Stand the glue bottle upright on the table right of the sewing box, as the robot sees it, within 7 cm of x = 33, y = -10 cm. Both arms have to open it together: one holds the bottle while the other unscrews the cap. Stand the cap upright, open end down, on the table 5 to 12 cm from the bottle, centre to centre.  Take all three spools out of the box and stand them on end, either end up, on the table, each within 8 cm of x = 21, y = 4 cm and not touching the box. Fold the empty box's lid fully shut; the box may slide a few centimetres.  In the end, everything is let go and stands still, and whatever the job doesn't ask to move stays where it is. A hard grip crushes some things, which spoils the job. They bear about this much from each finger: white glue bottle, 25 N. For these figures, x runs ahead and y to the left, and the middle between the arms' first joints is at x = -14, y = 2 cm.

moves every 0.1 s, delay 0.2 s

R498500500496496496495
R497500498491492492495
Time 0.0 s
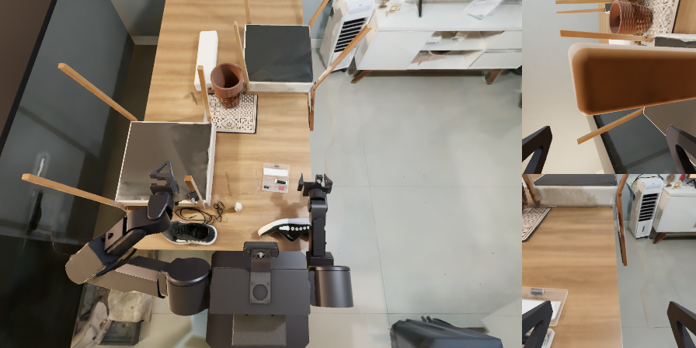C571 R564787354502536593600499498099e575797238 L430712329500534594500594466099e365723252

R498495500490490489491
R498488503491489488494
R494488503491488489491
R495490502491488489494
R496491501490489489491
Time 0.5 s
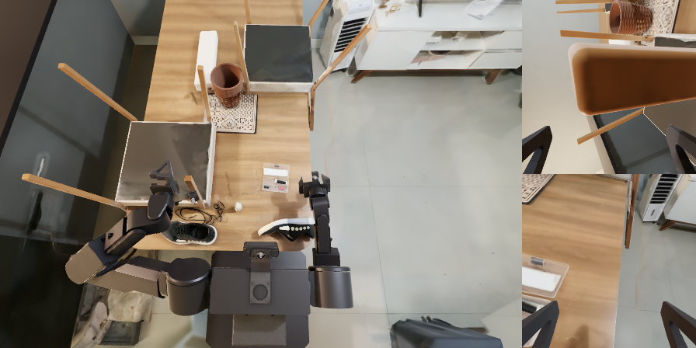C571 R562789353495556583597484516085e584794244 L430712329500534594500594466099e365723252

R496491501490489489494
R495491502490488489490
R496493502490488488494
R495495502490489488491
R494499501489489489494
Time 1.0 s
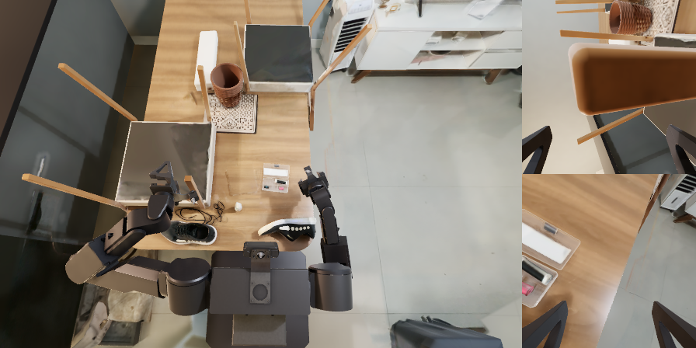C571 R559787352492573568587472540069e594788256 L430712329500534594500594466099e365723252

R492502501488489489490e521478531
R494503501488489488494e523474533
R494505501488488487490
R491507500488489488493
R491510499487489486489e538433553
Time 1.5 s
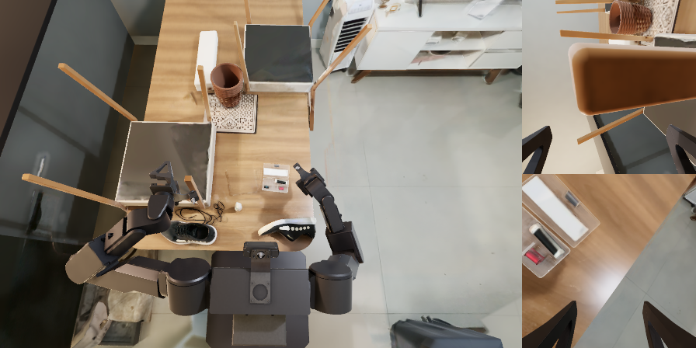C571 R554788351494586550571468563053e604775272 L430712329500534594500594466099e365723252

R493510499488489485494e525433553
R490512500489488485490
R486515497488488486494
R484517497487490487489e485455547
R484514499488489487493e478457547
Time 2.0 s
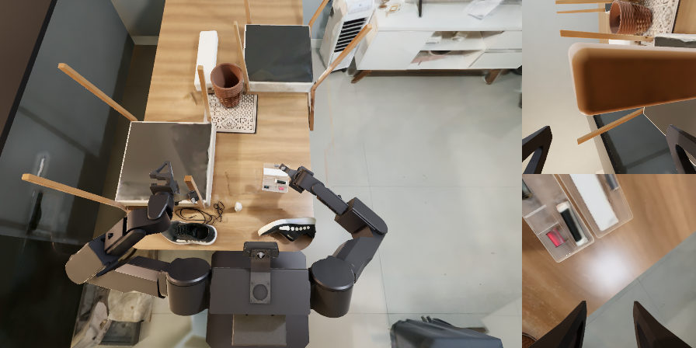C571 R546794349505595529549472583036e612751295 L430712329500534594500594466099e365723252

R481514501488489487489
R476516499488488488493
R475517498488488488489
R479515500489489487494e453471536
R488507503494494491500e467474525
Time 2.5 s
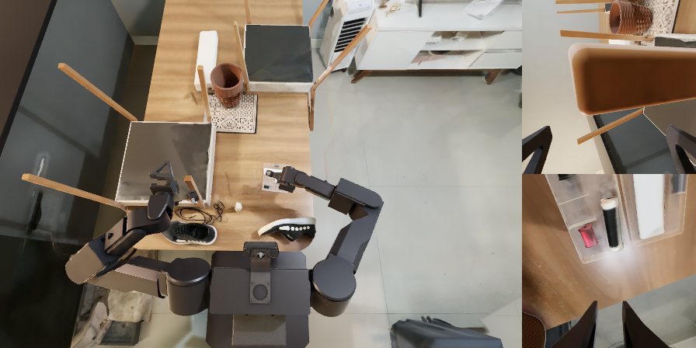C571 R538802346520597510527485595018e601736313 L430712329500534594500594466099e365723252

R492507505495494492496
R493512500492493492500
R492515501493494492500e466490515
R490511500495496496500e470485514
R499505505499497495500
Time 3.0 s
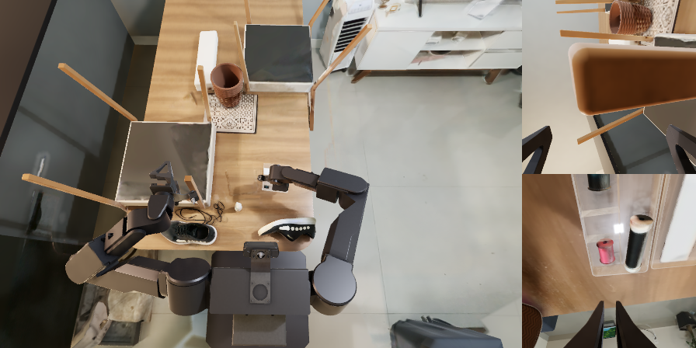C571 R533809345532595499514496599010e587728322 L430712329500534594500594466099e365723252

R501502505499500497500
R498505501498499498500e484488507
R495506499498498499500e480485508
R498501504501497497500
R498501503500499498500
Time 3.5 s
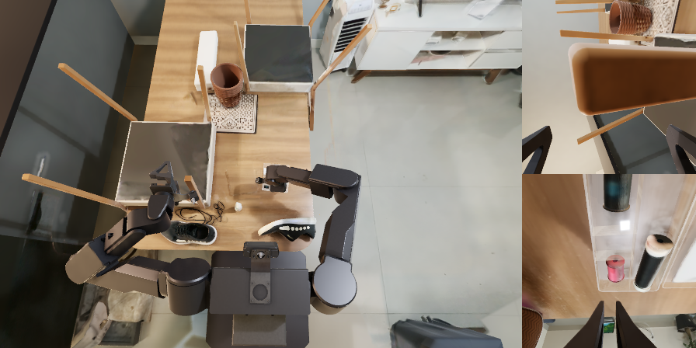C571 R533812345536593497509499600010e579724326 L430712329500534594500594466099e365723252

R498504501499499498500e484491505
R496504501e482489506
R497500503500497497500
R497498503
R498498502
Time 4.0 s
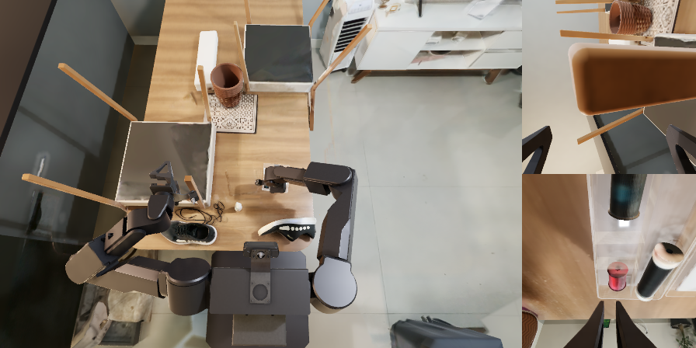C571 R533814346538592497508500600010e574721328 L430712329500534594500594466099e365723252

R496498501
R496498501
R497498502
R499498501
hold
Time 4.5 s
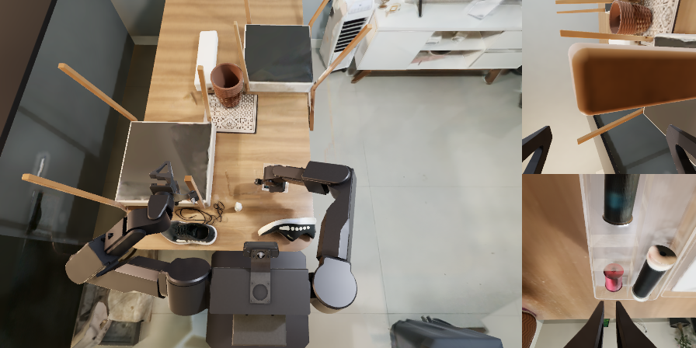C571 R532814346539592497508500600010e572720328 L430712329500534594500594466099e365723252

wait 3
R501502500
R502505501500499500500
R502507501
R501508500
R500510498
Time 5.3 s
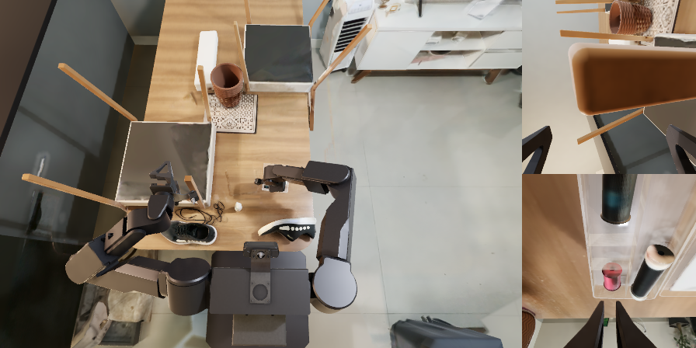C571 R533814347539592497507500600010e572720328 L430712329500534594500594466099e365723252

R500510498
R501511498
R501512496
R500512494
R500511493
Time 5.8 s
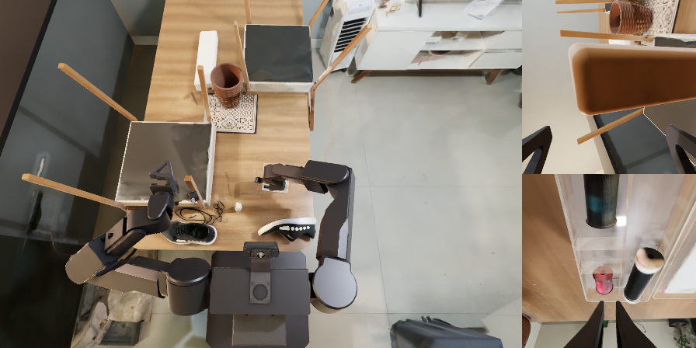C571 R533815349539592498508499600010e571720329 L430712329500534594500594466099e365723252

R500509494
R501509495
R501508495
R501507495
R500503498
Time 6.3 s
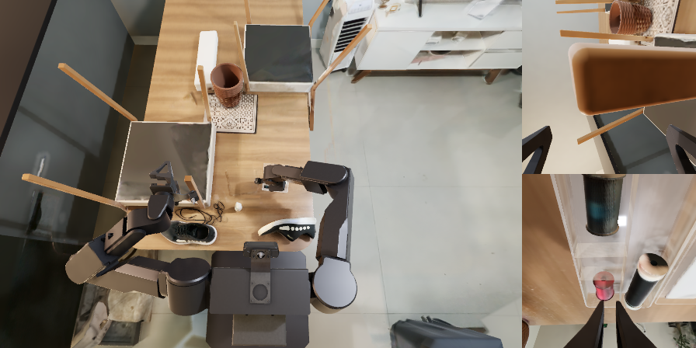C571 R533817347539592498507499600010e570722328 L430712329500534594500594466099e365723252

hold
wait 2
R500500499500499500510
R500500499500499500510
R500500499500500501506
hold
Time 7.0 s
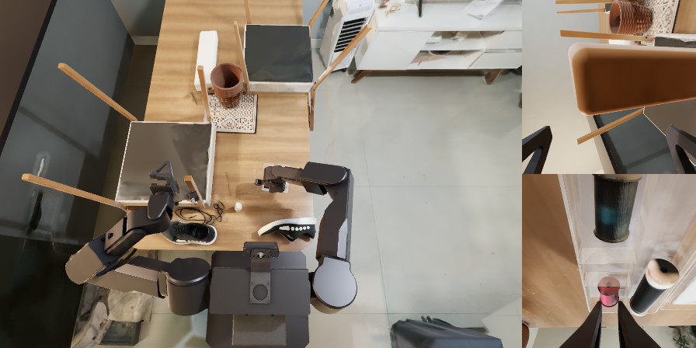C571 R533818347539592498507499600018e570723328 L430712329500534594500594466099e365723252

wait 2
R501502500
R501505500
R501506500
R501506500
R502505502
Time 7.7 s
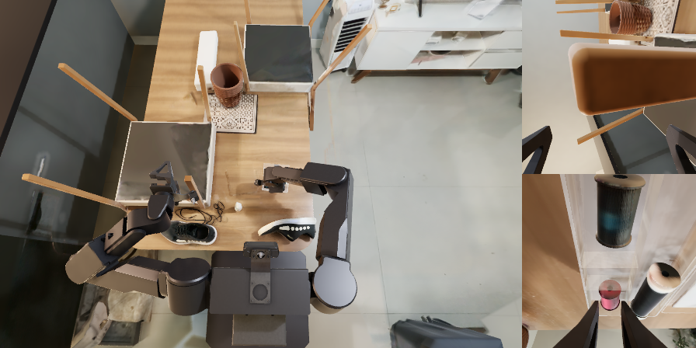C571 R532819346538592498506500600019e570723328 L430712329500534594500594466099e365723252

R501505502
R500503501
R499502501
R498500501500500500495
R498500501500500500495
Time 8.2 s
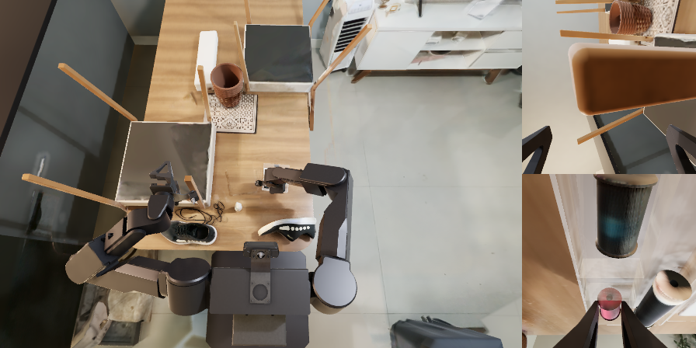C571 R533821347538592498507500600019e570724328 L430712329500534594500594466099e365723252

R498500501500500500493
R498500501500500500493
R498500500500500500495
R499500500500500500506
hold
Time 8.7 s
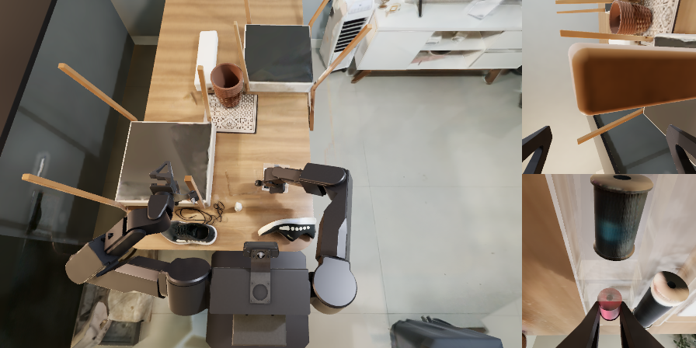C571 R533821347538592498507500600016e570724328 L430712329500534594500594466099e365723252

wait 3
R500498502
R500496504
R500493505
R500490506
R500487505
R500484505
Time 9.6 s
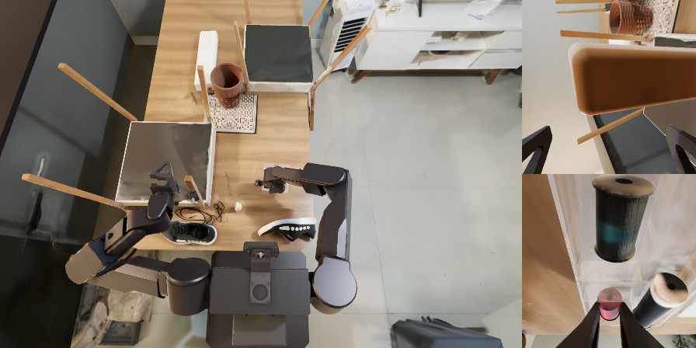C571 R533821347539592497506500600016e570724328 L430712329500534594500594466099e365723252

R500479506
R500477505
R496476503501500509500
R494475501501500517500
R491479498502501520500
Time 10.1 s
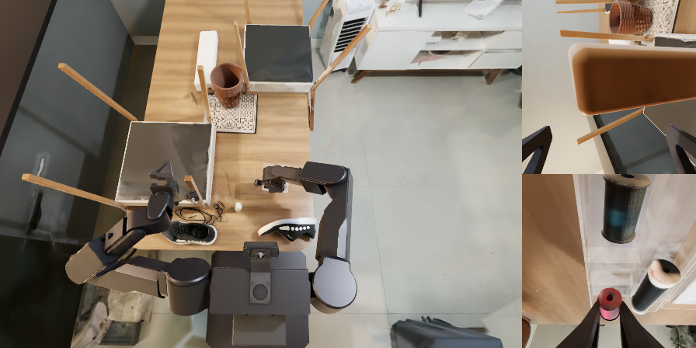C571 R530816346536593497504501600016e572721328 L430712329500534594500594466099e365723252

R486485495502501520500
R479490490501499520500
R479493489501499519500
R482497487501500519500
R483499484500500519500
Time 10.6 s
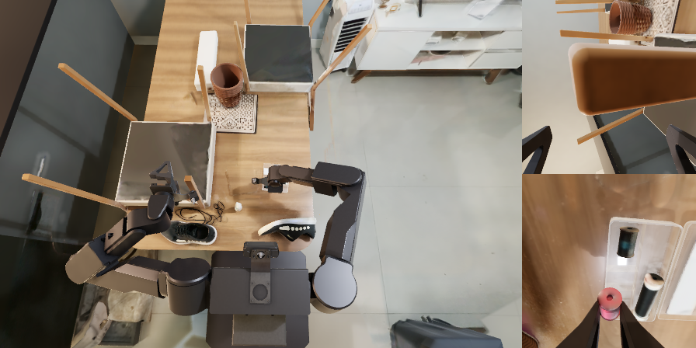C571 R521811344502600499504500600016e583720325 L430712329500534594500594466099e365723252

R483498485500500519500
R483498487501500519500
R483499488501500520500e522521486
R485500487500500519500e521523485
R486502488499501519500
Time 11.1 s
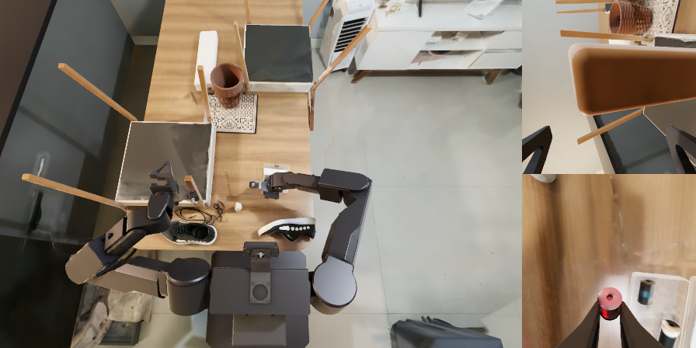C571 R509811337468595501502500600016e590727321 L430712329500534594500594466099e365723252

R485501489500500519500
R486501491501501519500
R487503490501501519500
R488505490500501518500
R488505492500501517500
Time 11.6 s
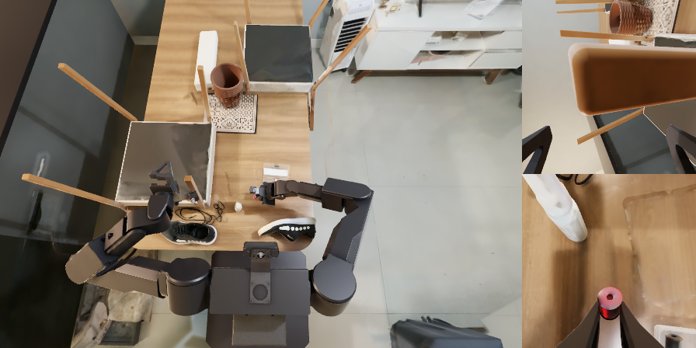C571 R498813331437577501501500600016e594738316 L430712329500534594500594466099e365723252

R488506495501501518500
R488508496501501518500
R495516498500502510500e499523488
R499519502500502503500e496519491
R498513505
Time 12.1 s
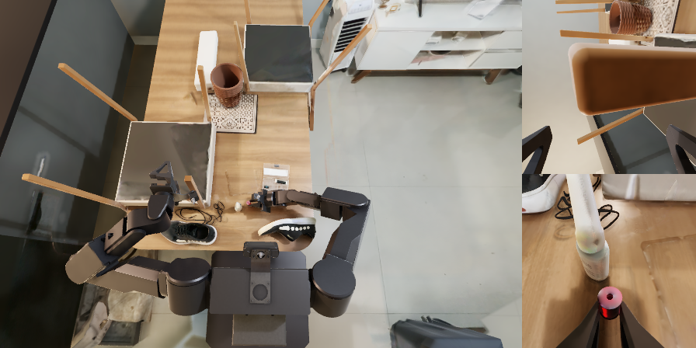C571 R492817325417556500500500600016e595748311 L430712329500534594500594466099e365723252

R498507506
R500502505
R500500504
R500499502500500501516
R499498502501500501516
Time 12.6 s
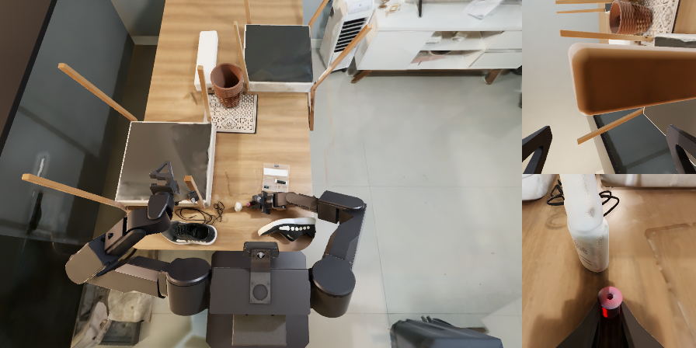C571 R491822326417555501501500600016e593752309 L430712329500534594500594466099e365723252

R500498503501500500511
R499498502
R499498502
R499498502
R506490501
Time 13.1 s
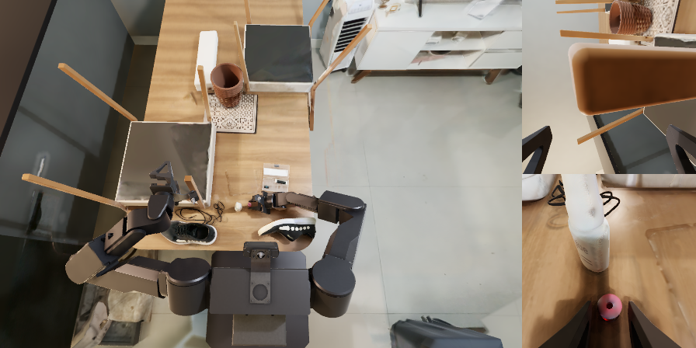C571 R491822326416554500501500600031e594752309 L430712329500534594500594466099e365723252

R512481501
R515478507500501492500
R520480515500502484500
R515478522502501483500
R513482520501500482500
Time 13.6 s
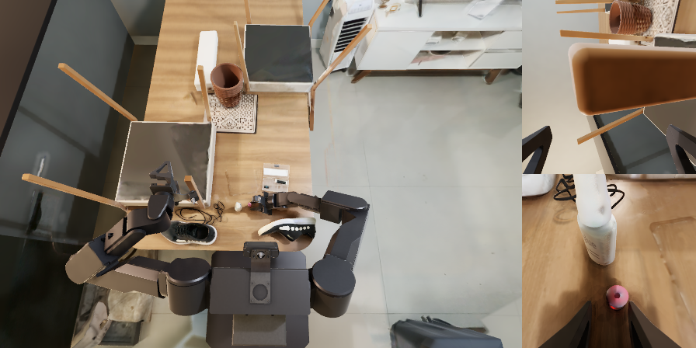C571 R495819326424565499501502600031e595748310 L430712329500534594500594466099e365723252

R513487516500500481500
R511488515500500481500e492481512
R505487512500499482500e487484513
R503488512500500483500
R504488517501500482500
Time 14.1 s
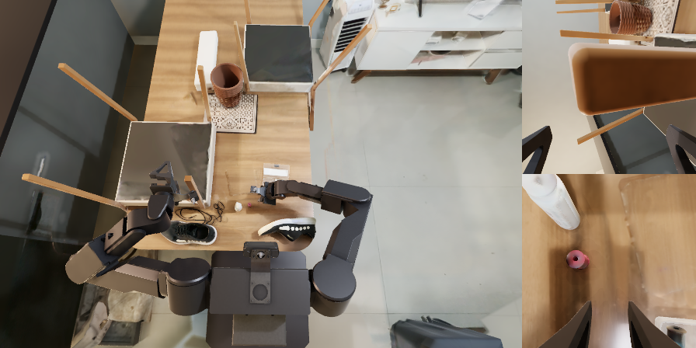C571 R503816333453588499504503600031e593738316 L430712329500534594500594466099e365723252

R506489518501500481500
R508495516501501480495
R510498516500501480495
R510498516500501480492
R510497518501501480494
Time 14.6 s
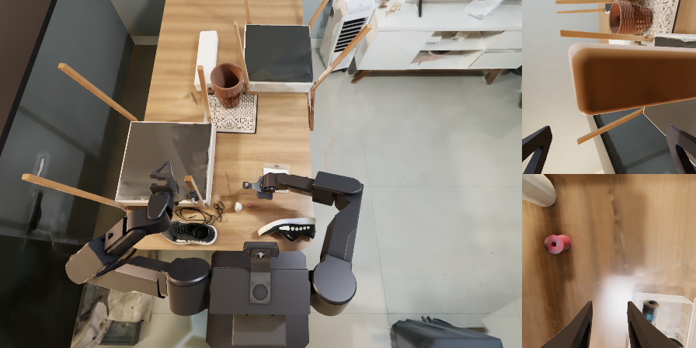C571 R506813338484599498505502600026e582733323 L430712329500534594500594466099e365723252

R509496517500501480492
R510496518500501480500
R509497518501501481495
R509497517501502483500
R508496514501502487500e470478507
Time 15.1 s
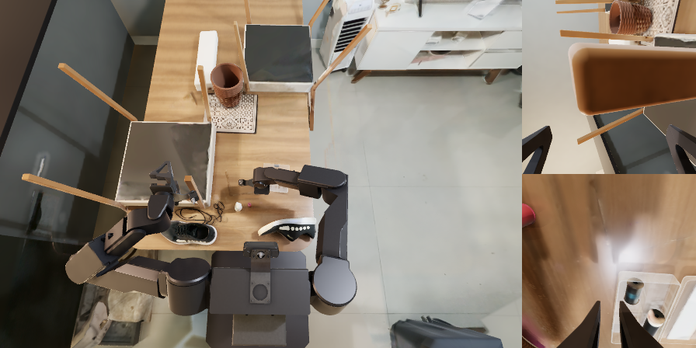C571 R510813344520598497506502600015e568728327 L430712329500534594500594466099e365723252

R506498512501501491500e474477507
R508497515503500491500
R507502510501502493500
R507505506500501493500
R505502504500501496500e486492501
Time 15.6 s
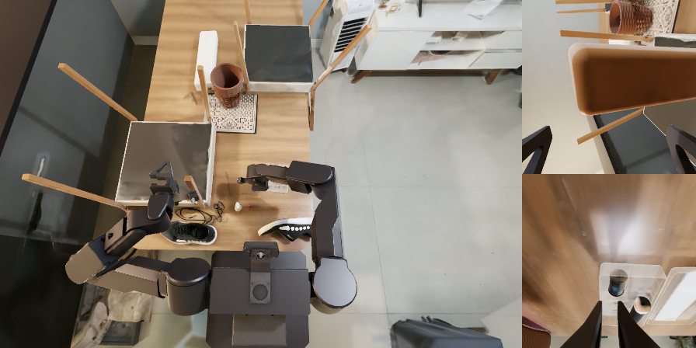C571 R512814348535594497508500600013e557724329 L430712329500534594500594466099e365723252

R502501502e491491501
R504497504
R502493507
R502493507
R502493507
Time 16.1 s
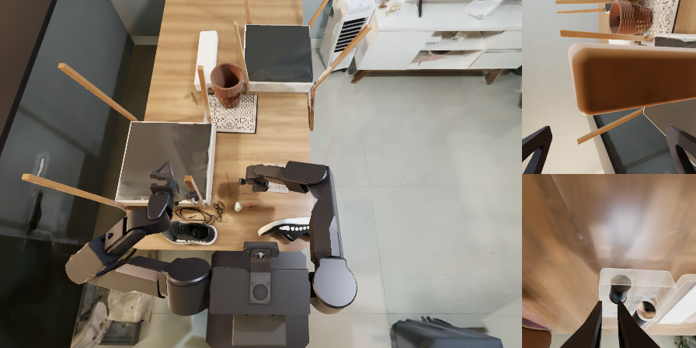C571 R513817347538592495508502600013e554723330 L430712329500534594500594466099e365723252

R502495505
R502498501
hold
hold
hold
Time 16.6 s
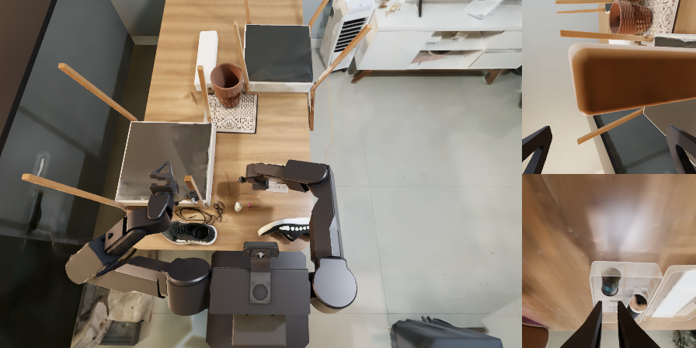C571 R513815349538592497508500600013e554722330 L430712329500534594500594466099e365723252

R502502500
R503505500
R502507500
R502508499
R502508500
R501509498
R500509497
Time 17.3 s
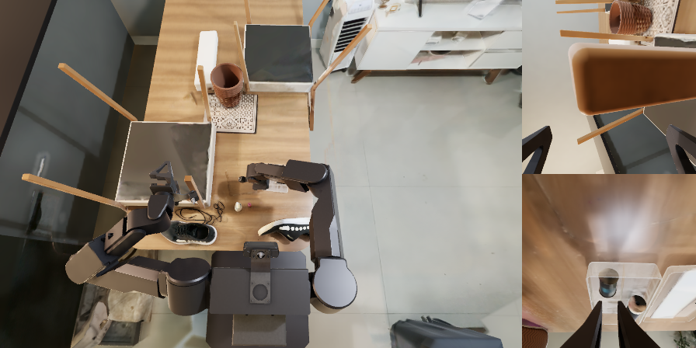C571 R514816349538592497509500600013e554722330 L430712329500534594500594466099e365723252

R499509495
R499509494
R498508494
R498508494
R498507494
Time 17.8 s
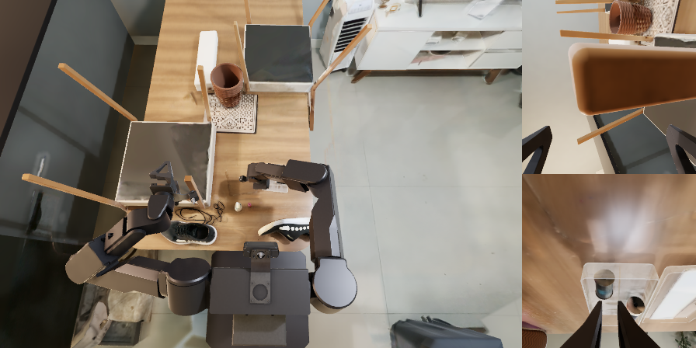C571 R514816350538592497509499600013e553723330 L430712329500534594500594466099e365723252

R498507494
R498506495
R499503499
hold
hold
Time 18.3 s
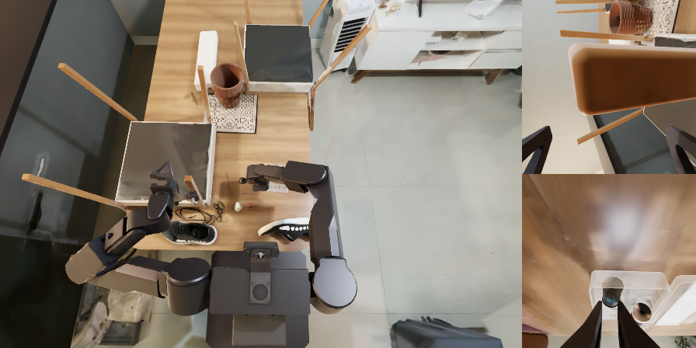C571 R514818348538592497508500600013e553724329 L430712329500534594500594466099e365723252

hold
hold
R500500499500499500505
R500500500500499500505
hold
hold
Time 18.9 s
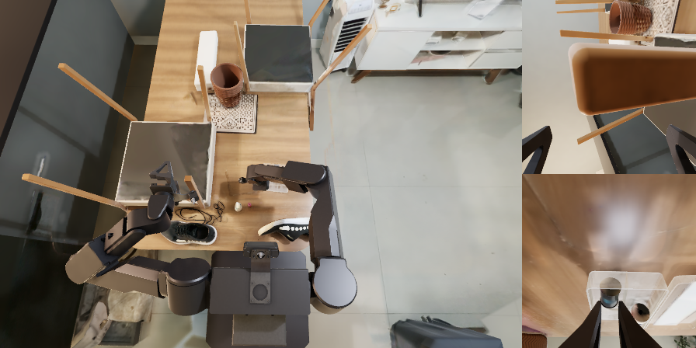C571 R514818349538592497508500600017e553724329 L430712329500534594500594466099e365723252

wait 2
R500502499
R500504499
R500506499
R500506500
R501505501
R501504502
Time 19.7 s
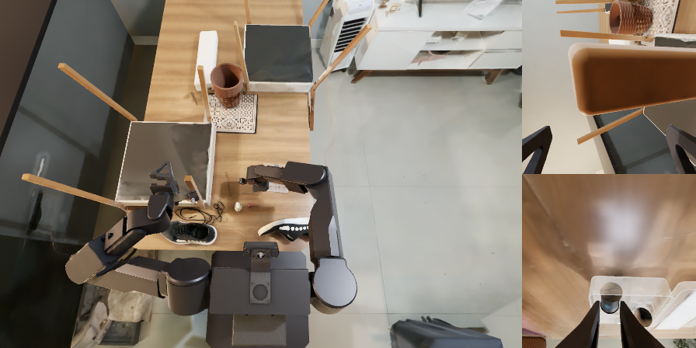C571 R514820348538592497508500600017e553725329 L430712329500534594500594466099e365723252

R502504501
R502503500
R502502500500501499495
R501501500500501499495
R501501500500501500493
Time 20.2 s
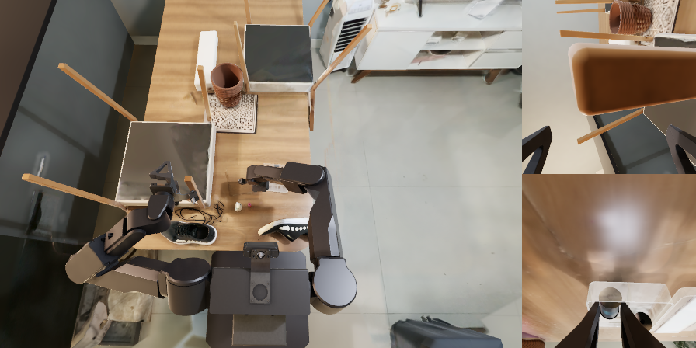C571 R514821348538592497508500600016e552725329 L430712329500534594500594466099e365723252

R501501499500500500495
R501501499500500500495
R501501499500500500506
hold
hold
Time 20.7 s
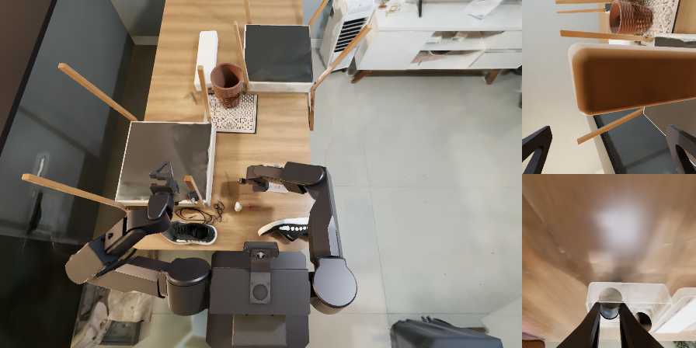C571 R514821349539592497507500600016e552725329 L430712329500534594500594466099e365723252

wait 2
R501499502
R501497504
R501494504
R501491505
R499487505
R499482506
R498479506
R499475507
R498471508502501509500
R497470506502501517500
R498475500502501520500
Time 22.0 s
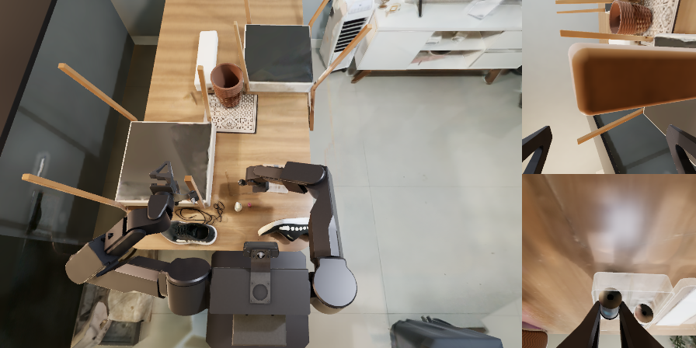C571 R513817347537593497506501600016e556723329 L430712329500534594500594466099e365723252

R496482496502500521500
R492486492502499521500
R492487491501499520500
R493489491501499520500
R494493488501500520500
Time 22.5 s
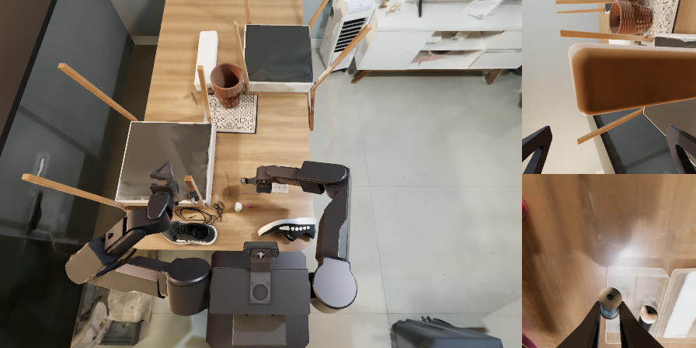C571 R510812344502600499506501600016e572721328 L430712329500534594500594466099e365723252

R495495486500500519500
R495495487500500519500
R494494490501500520500e532516485
R495495490501500520500e531518483
R496498489500501520500
